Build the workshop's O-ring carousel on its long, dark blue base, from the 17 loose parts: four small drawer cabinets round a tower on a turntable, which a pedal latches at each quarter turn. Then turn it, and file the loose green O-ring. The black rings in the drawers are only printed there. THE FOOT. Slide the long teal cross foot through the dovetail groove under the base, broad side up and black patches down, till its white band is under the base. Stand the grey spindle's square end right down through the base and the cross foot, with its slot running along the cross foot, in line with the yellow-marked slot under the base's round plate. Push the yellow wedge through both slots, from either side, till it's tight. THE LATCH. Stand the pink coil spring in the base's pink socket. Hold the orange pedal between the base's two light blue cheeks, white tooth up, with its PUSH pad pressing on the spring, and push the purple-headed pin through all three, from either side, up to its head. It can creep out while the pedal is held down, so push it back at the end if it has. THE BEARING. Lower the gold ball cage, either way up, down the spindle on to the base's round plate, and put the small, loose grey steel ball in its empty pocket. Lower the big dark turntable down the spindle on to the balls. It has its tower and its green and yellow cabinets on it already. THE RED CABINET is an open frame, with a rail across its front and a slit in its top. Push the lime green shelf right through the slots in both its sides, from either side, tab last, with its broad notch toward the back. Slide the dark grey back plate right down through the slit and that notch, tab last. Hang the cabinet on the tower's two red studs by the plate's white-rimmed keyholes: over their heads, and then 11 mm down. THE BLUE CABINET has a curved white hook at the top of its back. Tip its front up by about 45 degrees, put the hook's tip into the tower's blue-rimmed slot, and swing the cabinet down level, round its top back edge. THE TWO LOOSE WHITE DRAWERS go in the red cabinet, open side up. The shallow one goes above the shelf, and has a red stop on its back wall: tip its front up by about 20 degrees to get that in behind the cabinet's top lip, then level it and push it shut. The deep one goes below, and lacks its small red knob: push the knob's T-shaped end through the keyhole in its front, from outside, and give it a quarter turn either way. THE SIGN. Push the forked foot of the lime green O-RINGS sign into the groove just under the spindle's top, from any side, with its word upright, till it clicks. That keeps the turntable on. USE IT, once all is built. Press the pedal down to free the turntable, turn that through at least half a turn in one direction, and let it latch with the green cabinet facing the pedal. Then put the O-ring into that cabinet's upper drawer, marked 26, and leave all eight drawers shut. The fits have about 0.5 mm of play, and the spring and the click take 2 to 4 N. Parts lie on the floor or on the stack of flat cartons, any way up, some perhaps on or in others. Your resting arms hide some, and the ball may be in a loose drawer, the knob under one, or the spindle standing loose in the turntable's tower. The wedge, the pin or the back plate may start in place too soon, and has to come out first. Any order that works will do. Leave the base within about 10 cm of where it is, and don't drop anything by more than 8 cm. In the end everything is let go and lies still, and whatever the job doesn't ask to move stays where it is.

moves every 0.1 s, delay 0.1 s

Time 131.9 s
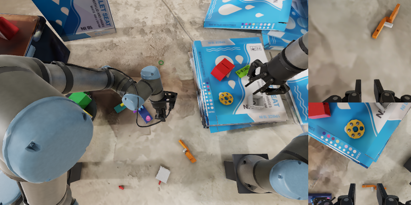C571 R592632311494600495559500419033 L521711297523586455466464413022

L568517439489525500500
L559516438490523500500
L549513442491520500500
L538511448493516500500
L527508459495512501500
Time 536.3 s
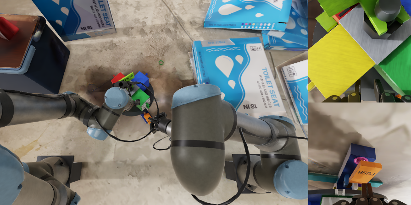C571 R496715301442571540444500417001 L469700317500597525599497513023

L497499501
L498499501
L499499501
L499499501
L499499501
L499499501
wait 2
L499499501500501501500
L498499501500503501500
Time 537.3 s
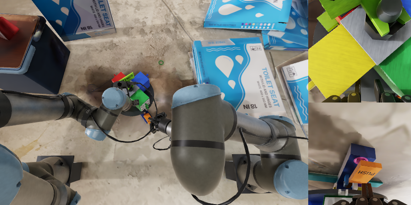C571 R496715301442571540444500417001 L468700317501597526599496511023

L498500501500504500500
L498500501500504500500
L498500501500503500500
L497500500500503500500
L497500500500503500500
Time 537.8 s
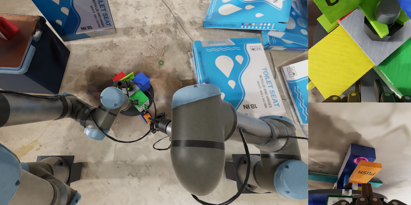C571 R496715301442571540444500417001 L467700317502597526600497506023

L498500500500504500500
L498500500500504500500
L497500501500504500500
L498500500
L498500501500503500500
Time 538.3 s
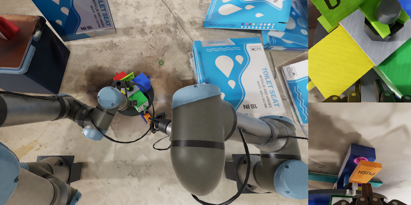C571 R496715301442571540444500417001 L465700318503597526600497499023

L498500500500503499500
L498500500500504499500
L498500500500503500500
hold
hold
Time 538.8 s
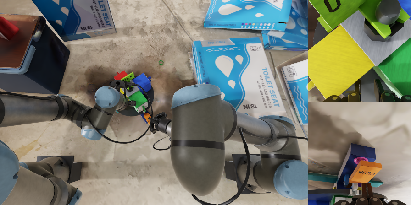C571 R496715301442571540444500417001 L465700318505596526600497495023

hold
hold
hold
R501498500500500500526 L501495498499499500500
R502496499500500500526 L502489497499498500500
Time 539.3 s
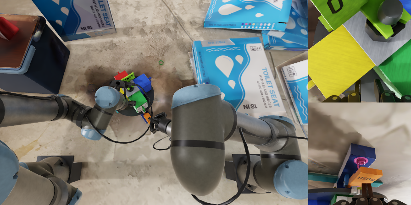C571 R496715301442571540444500417001 L465700318505597526600497495023

R502495499500500500526 L503484496500497499500
R502495498500500500513 L503484496
R501495498 L502484495500498500500
R502495498 L502485495499498500500
R502495498 L503484495500497500500
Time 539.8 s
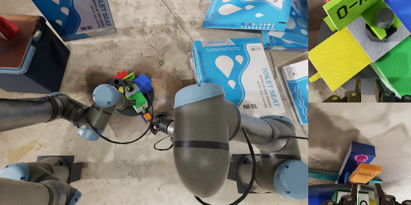C571 R497713301441570540444500417027 L465692316504597525600496499023

R502496498 L503488496
R501495498 L504488500500498500500
R501495498 L505489505
R502495498500501500500 L507486508499499500500
R502495498 L507487507
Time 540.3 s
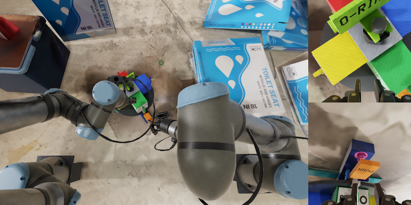C571 R498710300441570540444500417027 L467687316503597525600496502023

R502495498 L507487507499499500500
R502494498 L506487507
R502495498 L506487507498499500500
R501496499 L505491504
R500497499500501500500 L505493506
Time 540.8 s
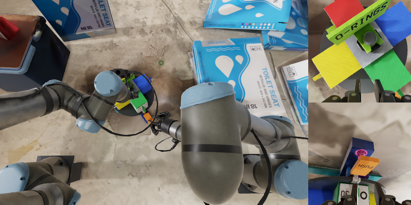C571 R499708299442570540443500418027 L470681320503597523600496503023

R500496500 L506493509
R500495499500502500500 L507491512499500500500
R500494500 L507492511
R500494499500502500500 L507492511498500501500
R501494500500502500500 L507492512
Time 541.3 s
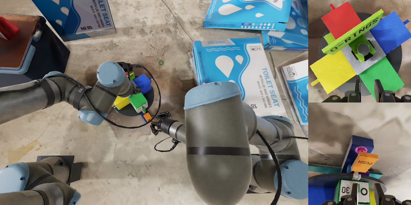C571 R499706299442570542441500419027 L472677324503598522600496504023

R501494500 L507491512
R500496500501502500500 L505494508
R499496499 L505494509499501500500
R500495499500502500500 L506494509
R501494500 L507491512498501500500
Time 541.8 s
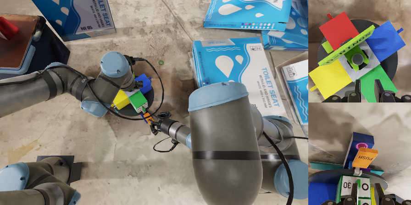C571 R499703299443570544439500421027 L474674329502598521600497503023

R500494500500502500500 L507492511
R500495500 L507492512
R500494499501502500500 L507492511499500500500
R500494499 L507492511
R500496499500502500500 L505494509498500500500
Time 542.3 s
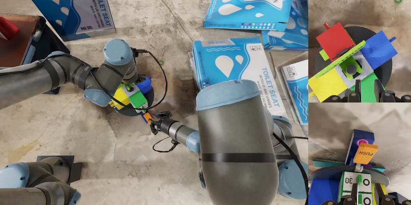C571 R499701299445570545437500422027 L477669335502598519600497503023

R500496500 L505494510
R500495500500502500500 L506493510
R500494500 L507492512499501500500
R500494499500502500500 L507492511
R500495499 L507492512498501501500
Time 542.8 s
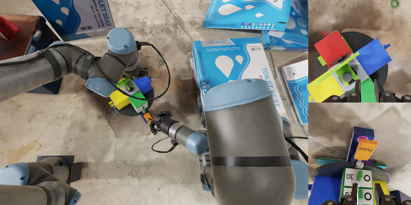C571 R499698299446570547435500424027 L480665340502598517600497502023

R500494499500502500500 L507492511
R500495500 L506493511
R500495500501502500500 L506494509499500500500
R500496500 L505495508
R500496499500502500500 L505495508
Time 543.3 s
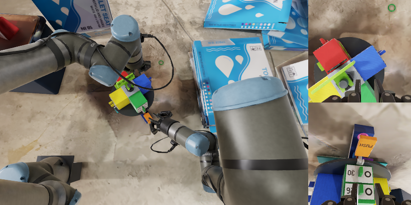C571 R499695299447569549433501426027 L483661345501599515600498502023

R500496499 L504495507
R499497499 L504496507499500500500
R500497500500501500500 L504496506
R500498500 L504497506
R500497500 L504497505499500500500
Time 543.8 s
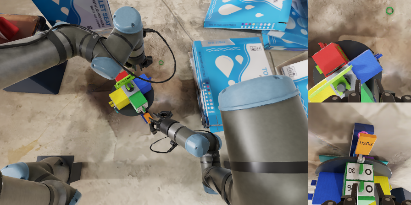C571 R499694299448569549431500427027 L484659348501599515600498503023

R500498500 L503498504
R500498500501501500500 L503498504
R500499499 L502498504
R500499499 L502499503
R500499499 L502499503499501500500
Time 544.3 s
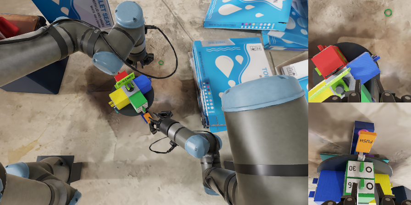C571 R499693299448569550431501428027 L485657350501599514600498503023

L502499502
R500499500 L502499503
L501500502
R500499500 L501500502
R500499500500501500500 L501500502
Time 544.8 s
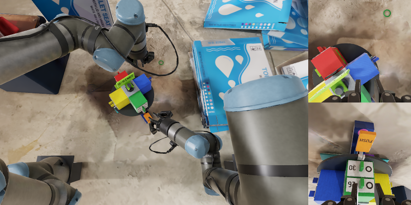C571 R499693299448569550431501428027 L486657351502599514600498502023

L502499502
R500499500 L502499502
R500499500 L502499501
R500498500 L502500501
L502500502
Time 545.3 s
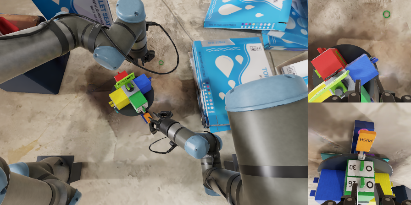C571 R499692299448569551430501428027 L486656352502599514600498502023

R500499500 L502500502499500500500
R500499500 L502500502
hold
hold
hold
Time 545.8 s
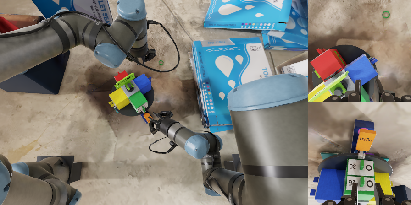C571 R499692299448569551430501428027 L487655353502599513600498502023

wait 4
L502501504
L508506515499500500500
L516513530
L524523545497500501500
L530533555497500501500
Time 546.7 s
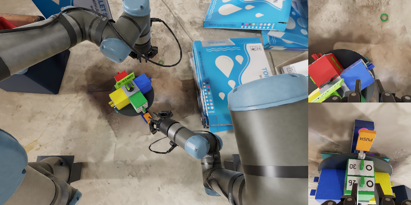C571 R499692299449569551430501429027 L492660362501599511600498502023

L534544563496501501500
L534555565496501500500
L533565564496501501500
L531572559496500501500
L528577552496500501500
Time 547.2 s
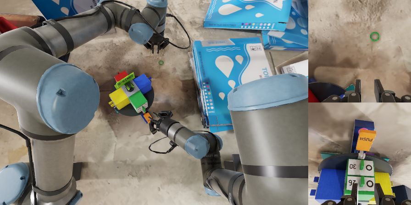C571 R499692299449569551430501429027 L507685392500600505600500501023

L524577542496500500500
L518573533497501500500
L513563525497501500500
L508550517
L504532509
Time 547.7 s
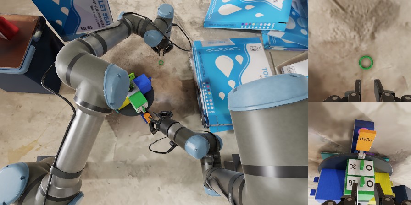C571 R499692299449569551430501429027 L515714406500600501600500501023

L501515503
L501503501
hold
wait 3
R493503507501506501500
R480508521503516504500
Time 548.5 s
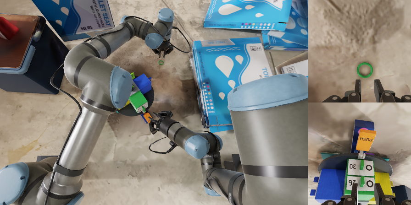C571 R499692300449569552429501430027 L515719408500600500600500501023

R474509526505519505500
R484506517503512503500
R496502505501503500500
hold
hold
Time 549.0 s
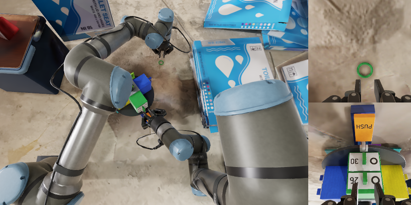C571 R492694306456565562418500442027 L515719408500600500600500501023

hold
R499503502 L500506500499500500536
R497505504 L500512500499500500536
R496507506 L499517500499500501535
R496507506 L498516500500500501522
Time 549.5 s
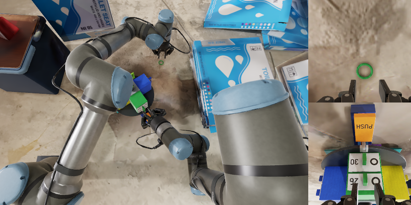C571 R492695307456565562418500442027 L516722408500600499600500500042

R498505504 L499510501500500500510
R498504503 L500509500
R498504503 L500510499
R498505504 L499511500
R498505503 L499510500
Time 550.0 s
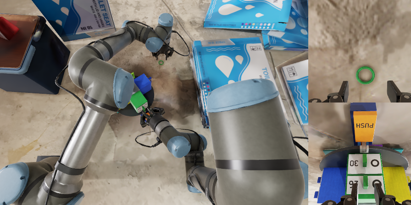C571 R490697309456565562418500442027 L516727408500600499600500500059

R498504503 L499509500
R498504503 L499508501
R498504503 L499507501
R498504502 L499507501
R498503502 L499506501
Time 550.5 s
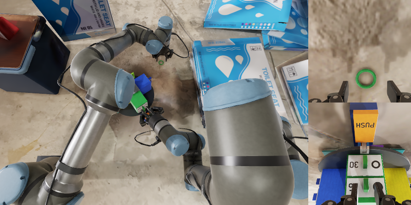C571 R489698310456565562418500442027 L516731408500600499600500500059

R499503502 L499506501
R499503502 L499505501
R499503502 L499504501
R499502502 L499504501
R500502502 L499503501
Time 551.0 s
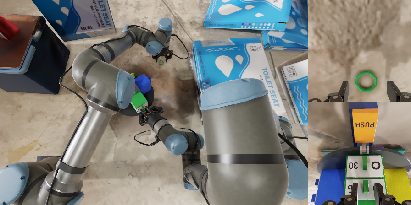C571 R489699311456565562418500442027 L516734408500600499600500500059

R500502501 L499503501
R500502501 L499502501
R499502501 L499503501
R499502501 L499503501
R499502501 L499503501
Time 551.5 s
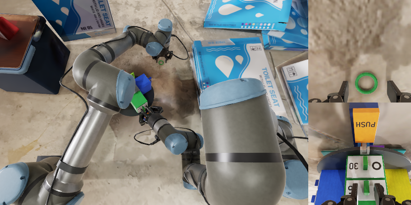C571 R489699312456565562418500442027 L516735408500600499600500500059

R499502501 L499503501
R499502501 L499502501
R500502501 L499503501
R500502501 L499502500
R500502501 L499503500
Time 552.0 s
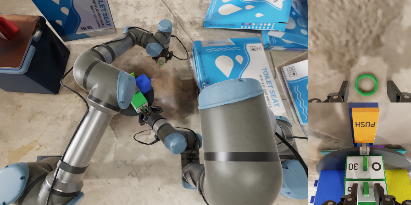C571 R488700312456565562418500442027 L516736408500600499600500500059

R499502501 L498503500
L499502501
L499501501
hold
hold
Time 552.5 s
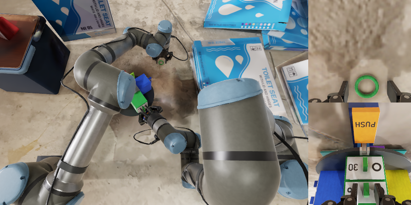C571 R488700312456565562418500442027 L516737408500600499600500500059

hold
R500500501500500501474 L499500500500500500460
R500499501500500501474 L499500500500500500460
R500500500500500500475 L499500500500500500460
R500500500500500500490 L500498501500500500460
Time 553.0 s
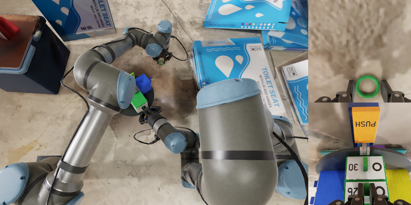C571 R488701312456564562418500442009 L515737408500600499600500500035

R500500500500500500492 L500496500500500500465
R500499500500500500492 L500497501500500500465
R500500500500500500492 L500498499500500500465
hold
hold
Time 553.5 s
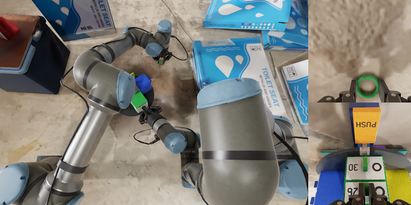C571 R488701312456565562418500442009 L515737408500600499600500500035

hold
hold
hold
hold
hold
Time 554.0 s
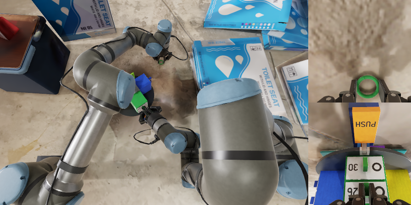C571 R488700312456564562418500442009 L515736408500600499600500500035

hold
R501500499 L500494500
R501500498 L500488499
R502500497 L500484499
R502500497 L500484499
R502500497 L500484499
R502499497 L500484498
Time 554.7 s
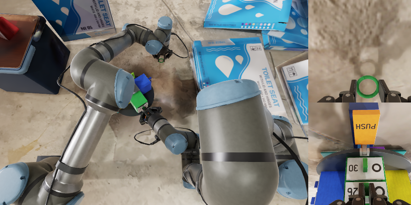C571 R489701312456564562418500442009 L515730408500600499600500500035

R502499497 L500484498
R501499497 L500487499
R501499498 L499488496500499500490
R501499498 L498489492
R502499497 L498487490500498500490
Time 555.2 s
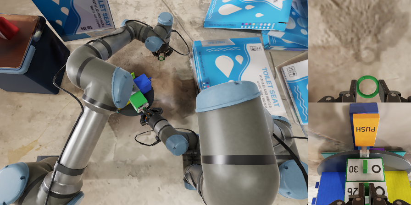C571 R490701311456564562418500442009 L515724407500600499600500501035

R502499497 L498487490500498500490
R502499497 L498487490500497500490
R501499497 L498487489
R501499497 L498487490500498500490
R501499498 L498491492
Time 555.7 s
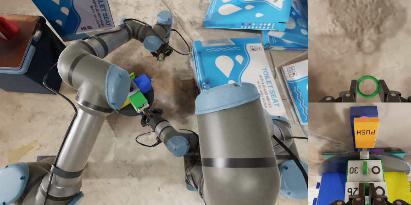C571 R491701309456564562418500442009 L514718402500600499600500505035

R501499498 L498492491500498500490
R501499497 L498492489500498500490
R501499497 L497490487500497500490
R501499497 L497491487
R501499497 L497491487500497500490
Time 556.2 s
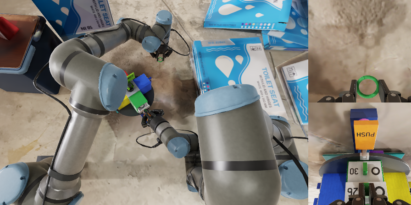C571 R491701308456564562418500442009 L512714397500600499600500508035

R502499497 L498491487
R502499497 L497491487500497500490
R501499497 L498493489
R501499497 L497492489500497500490
R501499497 L498492488
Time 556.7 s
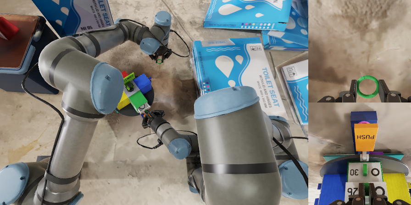C571 R492701307456564562418500442009 L511710392500600499599500512035

R501499497 L497491486500497500490
R501499497 L497491487
R501499497 L497491487500497500490
R502499497 L497491487500497500490
R502499497 L498491487500497500490
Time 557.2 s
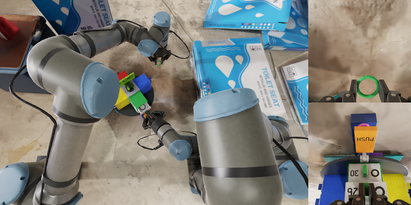C571 R493701306456564562418500442009 L509706386500600499599500516035

R501499497 L498492489
R501499498 L498492489500498500490
R501499498 L497492488500497500490
R501499497 L497491487500497500490
R501499497 L497491487501498500490
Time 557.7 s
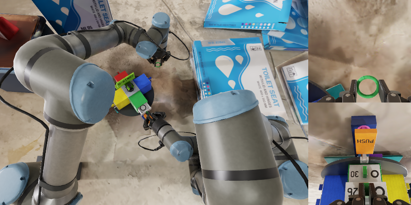C571 R494701305456564562418500442009 L508702380500600499598500520035

R501499497 L497491487500498500490
R502499497 L497491486500497500490
R502499497 L497491487
R501499497 L497493488500498500490
R501499498 L498493491500498500490
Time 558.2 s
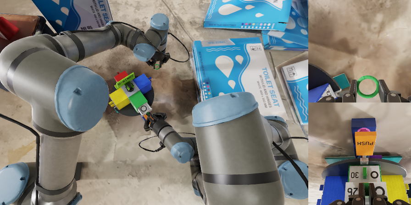C571 R494701304456565562418500442009 L507698374500600499597500523035

R501499498 L498494491
R501499498 L498494491500498500490
R500499498 L498495491
R500499498 L499495493
R500499498 L499496493500499500490
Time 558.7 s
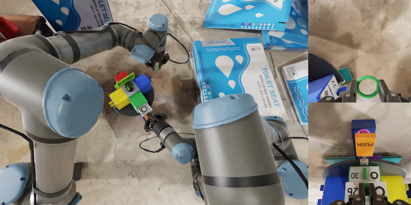C571 R495701303456564562418500442009 L506695370500600499597500526035

R501499498 L499496494
R501499498 L499497494500498500490
L499497495
L499498495
L500497496
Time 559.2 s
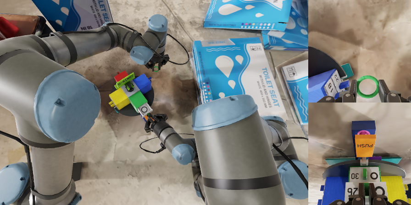C571 R495701303456565562418500442009 L505694368500600499596500528035

L500498497
R500499499 L500498497500499500490
L499499497
L499498497
R500500499 L499498497
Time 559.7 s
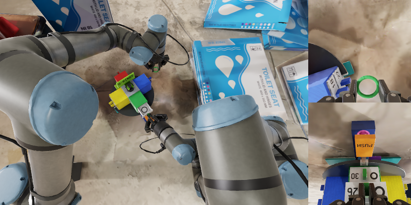C571 R495700302456564562418500442009 L505693366500600500596500529035

L500498497
L500499498
L500499498500499500490
R501500499 L500499497
L500499497
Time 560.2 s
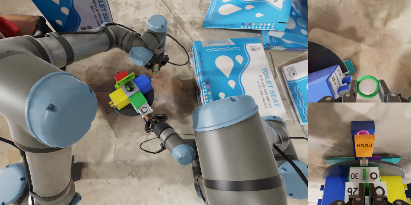C571 R495700302456564562418500442009 L504692366500600500596500529035

L500499497
L499499498
L500498498
L500499498
hold
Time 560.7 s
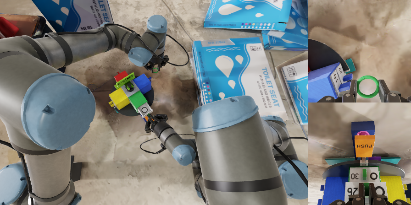C571 R496700302456564562419500442009 L504691365500600500595500530035

hold
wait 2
L499499494500498500490
L497497478500496500490
L494493456500492500490
L490491435500490500490
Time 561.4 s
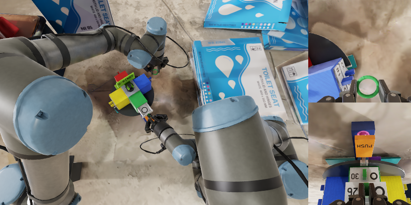C571 R496700302456564562418500442009 L503691359500600500594500533035

L484491421500487500490
L479493414500486500490
L476495414500486500490
L475497422500488500490
L478499437500491500490
